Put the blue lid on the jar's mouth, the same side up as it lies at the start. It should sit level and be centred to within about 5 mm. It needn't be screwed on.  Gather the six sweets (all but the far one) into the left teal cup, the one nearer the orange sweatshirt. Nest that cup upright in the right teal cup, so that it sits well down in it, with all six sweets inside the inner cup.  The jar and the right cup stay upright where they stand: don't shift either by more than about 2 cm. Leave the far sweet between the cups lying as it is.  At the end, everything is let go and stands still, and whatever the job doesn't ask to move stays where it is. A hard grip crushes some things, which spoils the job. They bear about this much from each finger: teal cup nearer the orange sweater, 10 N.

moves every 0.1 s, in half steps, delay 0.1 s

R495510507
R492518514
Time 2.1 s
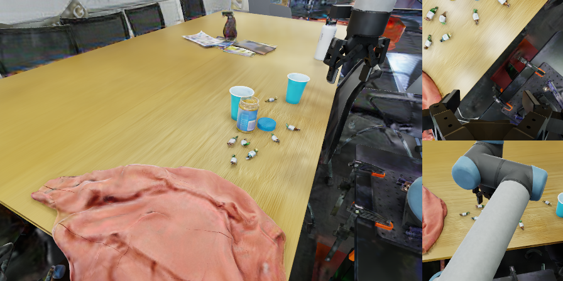C537 R587563398501600497598500521085

R481544531500498500500
R471570547500496500500
R457604567500494500500
R446630584500490500500
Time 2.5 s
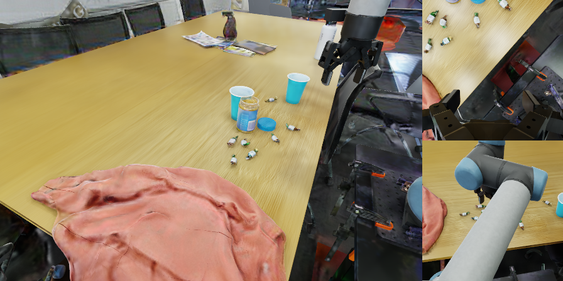C537 R586565400501600497598500521085

R439650597502488501460
R434662603502486501460
R433668607502486501460
R432672609502486501490
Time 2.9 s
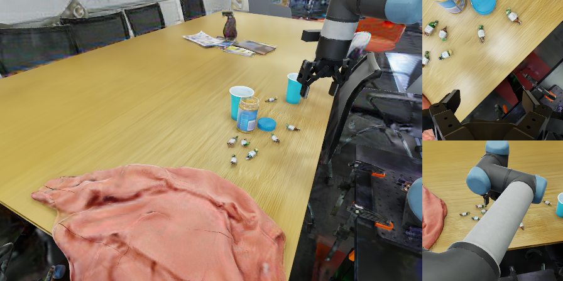C537 R579580411500600498597500525085

R432672609502486501471
R430672608502486501485
R439660597502488501500
R446648584500490500500
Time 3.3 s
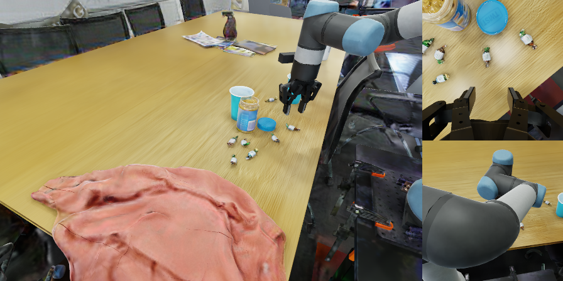C537 R570603427500600499595500531043

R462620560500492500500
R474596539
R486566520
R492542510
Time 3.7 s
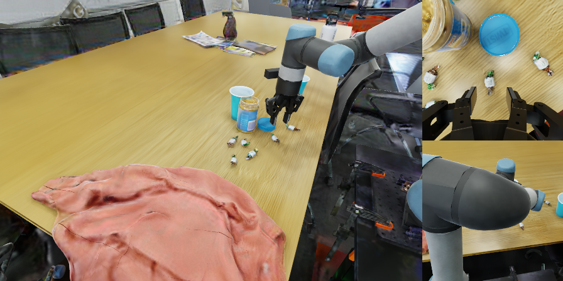C537 R564618436500600500594500534042

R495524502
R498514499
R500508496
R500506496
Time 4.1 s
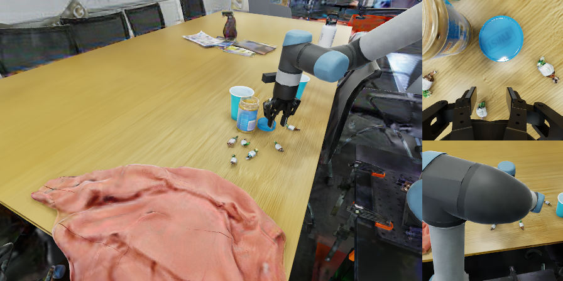C537 R564621437499600500594501534042

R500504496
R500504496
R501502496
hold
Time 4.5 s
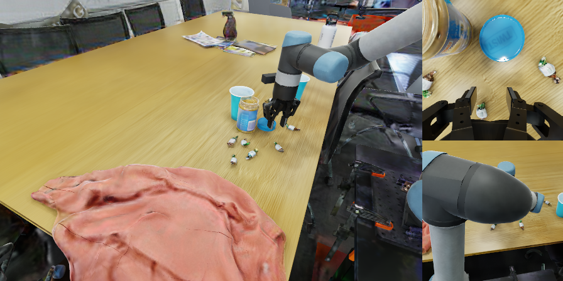C537 R563622437500600500594500535042

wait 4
R501500485
R503500471
R502500439
R503500413
R503510413
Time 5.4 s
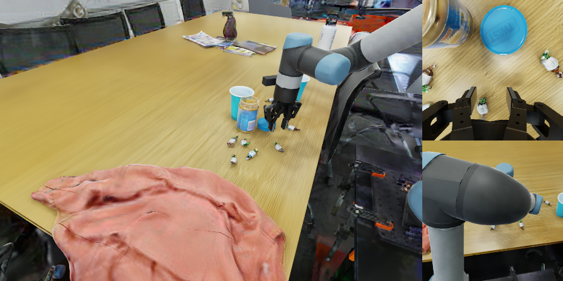C537 R564622433500600499594500535042

R503522420
R502540445
R500556466
R498554482
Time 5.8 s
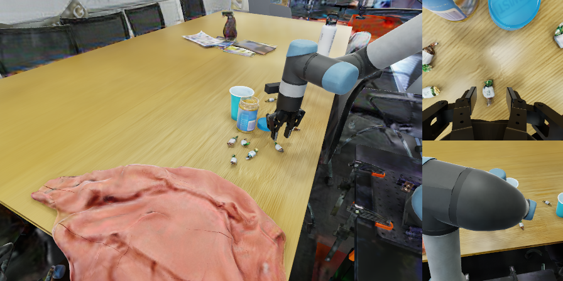C537 R564624424500600499594500535042

R499550491
R499536497
R498524499
R498512499500498500460
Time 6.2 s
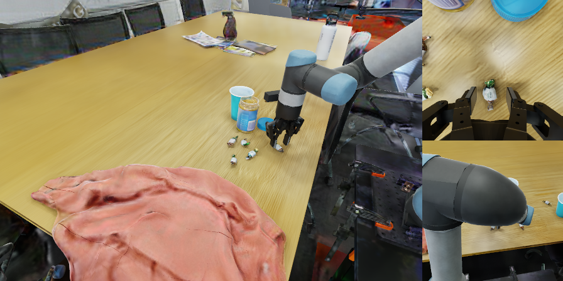C537 R564631421500600499594500535042

R498506499500498500460
R500502500500498500460
hold
R500500500500500500473
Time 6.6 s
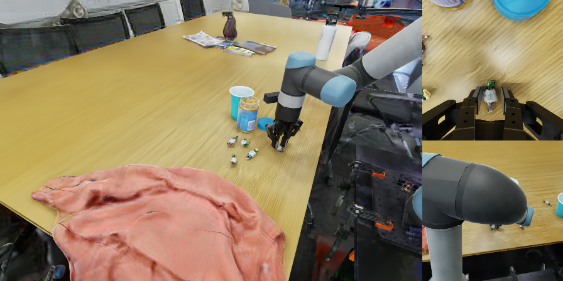C537 R564632421500600499594500535027

R500498500500500500483
R500498500500500500483
R500484500500500500483
R500470500
R499434504
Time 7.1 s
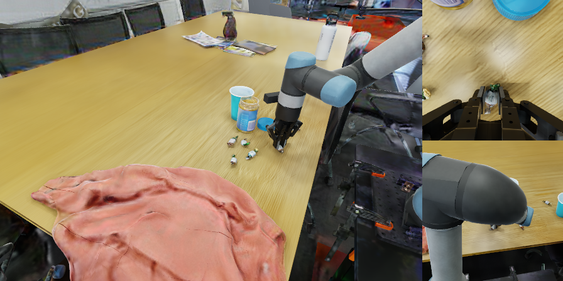C537 R564632421500600499594500535017

R495400509
R487360523
R478328534
R464316561
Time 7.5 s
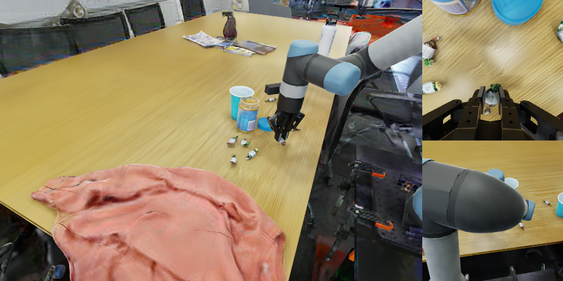C537 R564622422500600499594500535017

R451314584
R429342616
R415370643
R403412664
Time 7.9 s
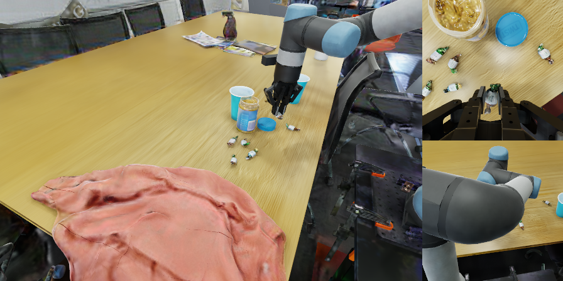C537 R558601431500600499593500536017

R395446678
R393472682
R393488682
R408506662
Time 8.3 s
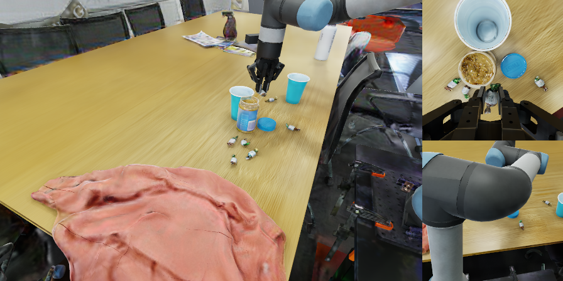C537 R546593451500600499593500536017

R420516641
R444530601
R463538569
R480532541
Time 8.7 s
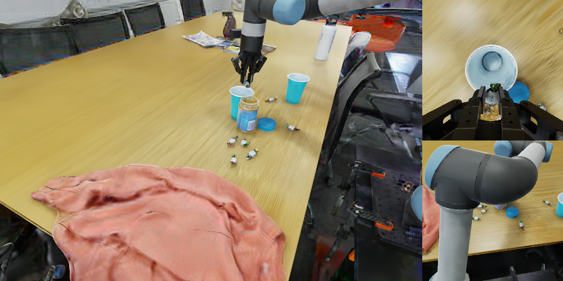C537 R536594467500600499593500536017

R490524526
R496512516
R498506512
R499502508
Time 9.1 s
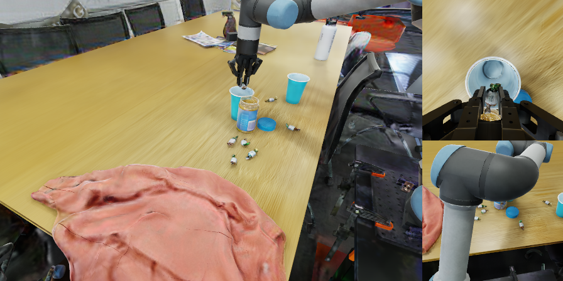C537 R534598470500600499593500536017

R499500508
R500500506
R500498504
hold
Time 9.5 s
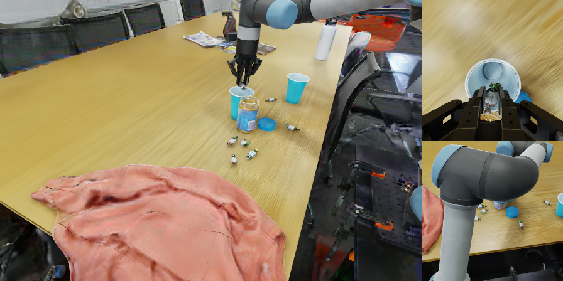C537 R534598471500600499593500536017

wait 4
R500514500
R500528500
R503552499
R503572499
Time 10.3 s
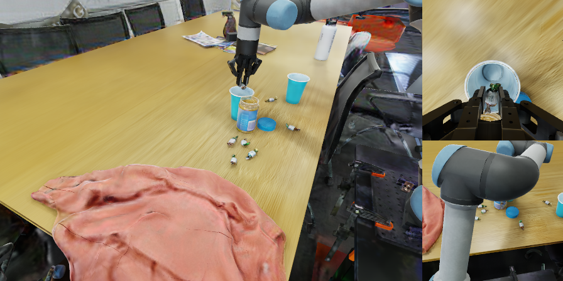C537 R534599472500600500594500535017

R503576497
R503574497
R503556497501500498514
R503538497501500498508
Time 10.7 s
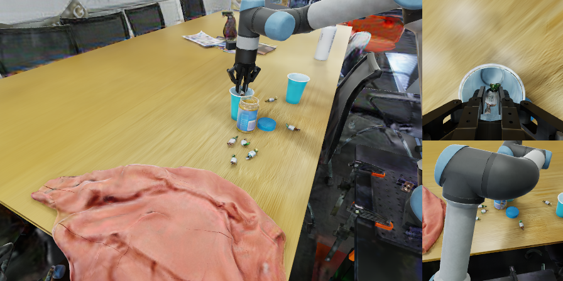C537 R534607472500600500594500535017

R503524497500500500508
R501514496500500500508
R501510496
R501508496
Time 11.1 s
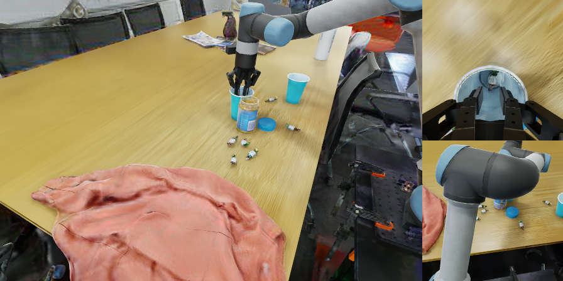C537 R534610472500600500594500535025

R501504496
hold
hold
hold
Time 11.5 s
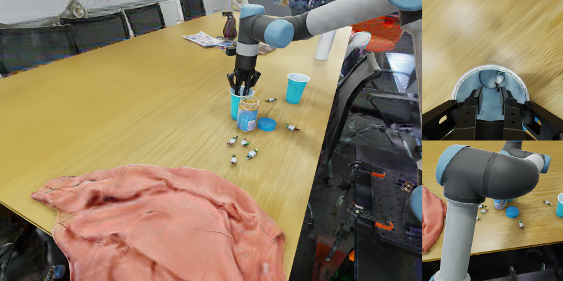C537 R534611472500600500594500535025

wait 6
R497482501500498500500
R497468501500494500500
R499432502500486500500
R502400501500480500500
R520392493500474500500
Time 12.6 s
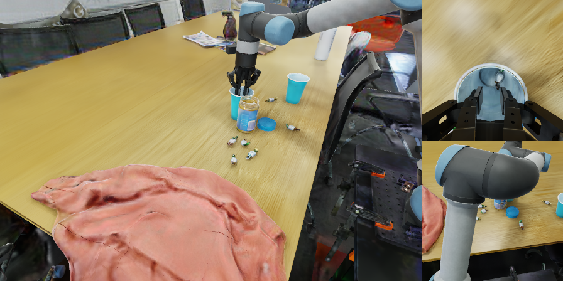C537 R534608471500600499593500538025

R537392487502470501500
R573430472502464501500
R602468462502458501500
R638512448500448500517
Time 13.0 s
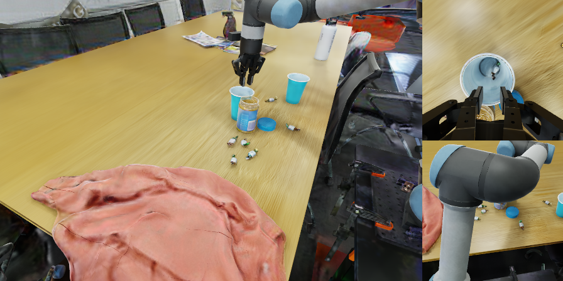C537 R538596470500600500587500549025

R661544438500440500517
R679564432500434500517
R687576426500430500517
R682580429502434501500
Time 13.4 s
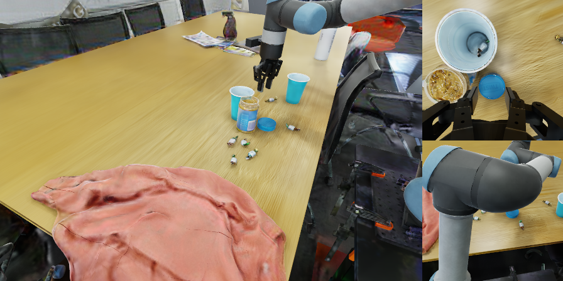C537 R556600463500600499573500568040

R675582430502438501500
R640590443502448501500
R607600456502456501500
R569592471500468500500
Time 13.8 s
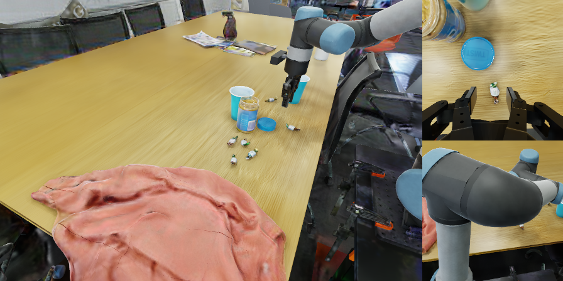C537 R577610455500600500553500585042

R541582484500476500500
R523558492500486500500
R512538496500492500500
R507524498
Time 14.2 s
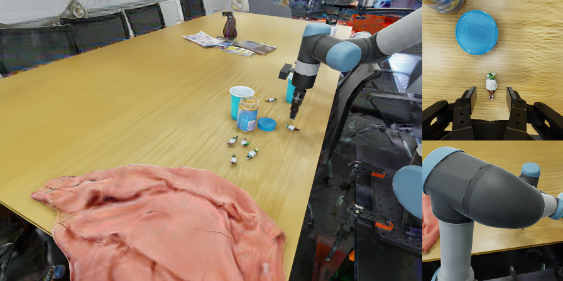C537 R583619453500600500543500590042

R505514498
R503510499
R503508499
R503506499
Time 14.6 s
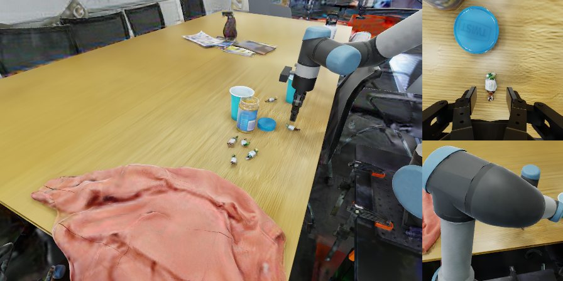C537 R583621453500600500542500591042

R501504498
hold
hold
hold
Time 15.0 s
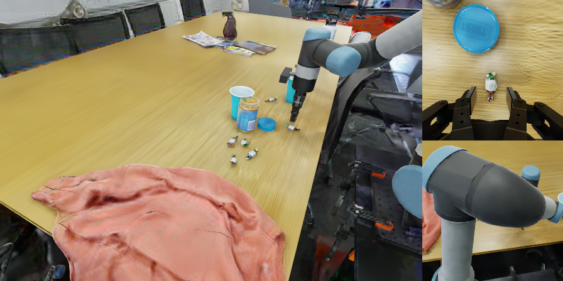C537 R584622452500600500542500591042

hold
R498512499
R498528499500496500500
R498548499
R496564499
R496560499
R496552499
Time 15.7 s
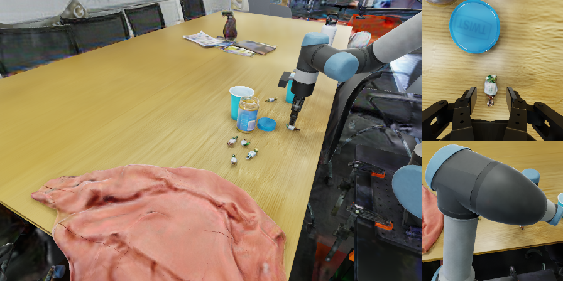C537 R584627452500600500541500591042

R498536499
R499522497
R499512497500498500460
R499504497500500500460
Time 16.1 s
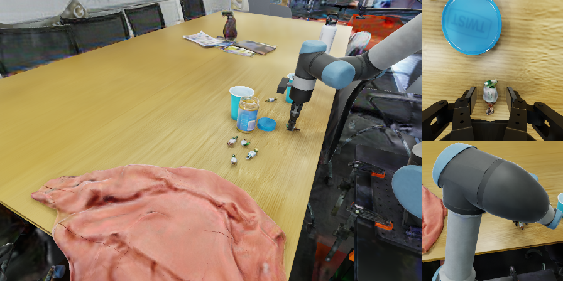C537 R583632452500600500541500591042

R498502499500500500460
hold
R498500499500500500473
R498500499500500500482
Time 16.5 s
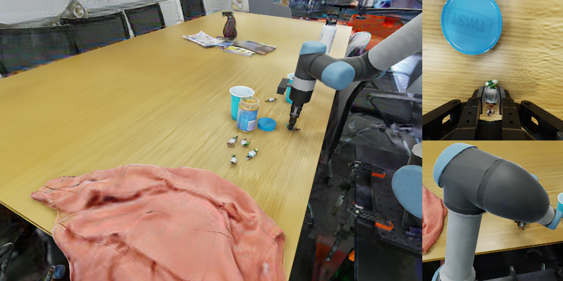C537 R584632452500600500541500591019

R498500499500500500481
R498484499500500500481
R498468499
R488428504
R479392509
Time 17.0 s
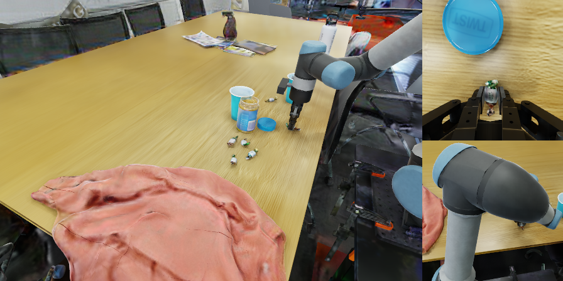C537 R583631452500600499541501591019

R448358523
R418336535
R380340550
R350352560
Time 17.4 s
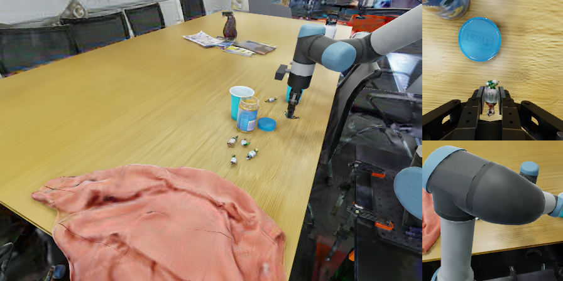C537 R578617454500600499541501591019

R328368569
R313384574
R314402572
R319414570
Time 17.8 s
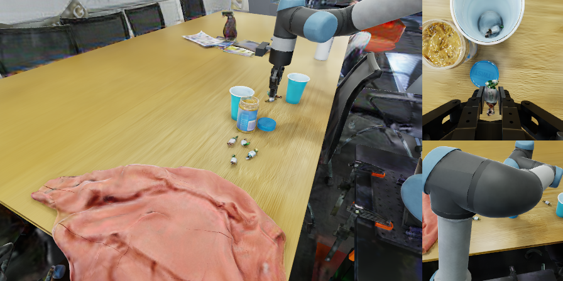C537 R559601462500600500541500591019

R347454559
R374490550
R412520533
R445538522
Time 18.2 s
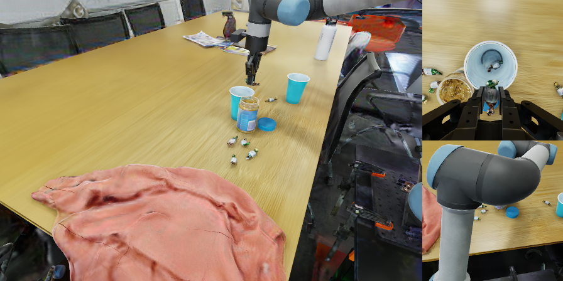C537 R539595470500600500541500591019

R469534514
R484524509
R492512505
R494504504
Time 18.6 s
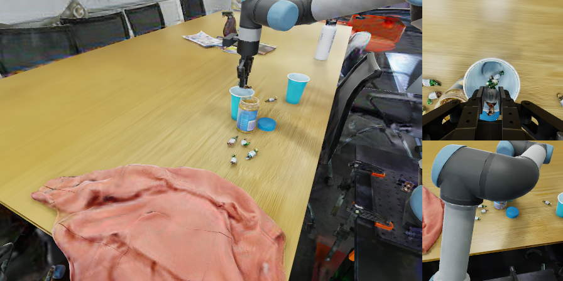C537 R535599471500600499541500591019

R497498503
R499496504
R499496502
hold
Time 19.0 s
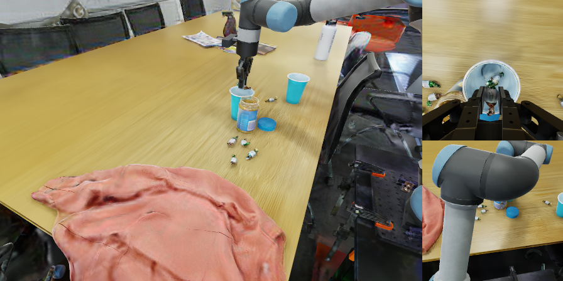C537 R534600472500600500541500591019

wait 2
R500510500
R500522500
R501544498
R501564496
R502568494
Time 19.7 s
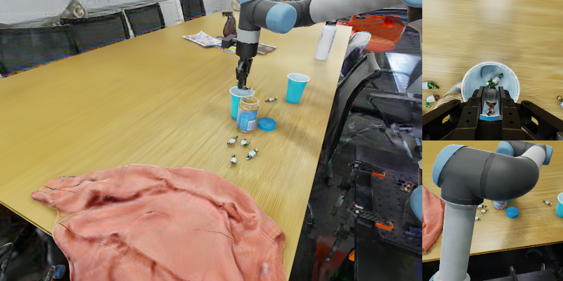C537 R534601472500600500541500591019

R502566494
R502550494498500499514
R502536494498500499508
R502522494498500499508
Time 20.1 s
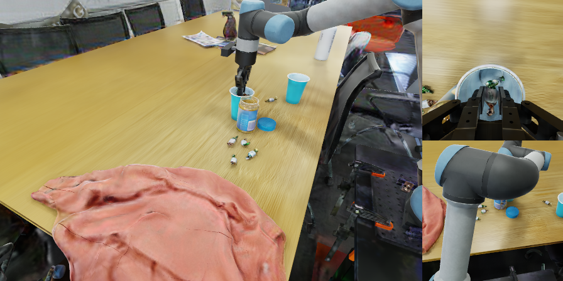C537 R534608472499600500541500591019

R502514494498500499508
R501510496
R501508496
R501508496
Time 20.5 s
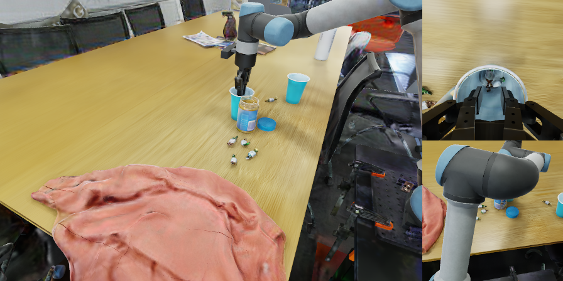C537 R534609472500600500541500591027

R501506496
R501504498
hold
hold
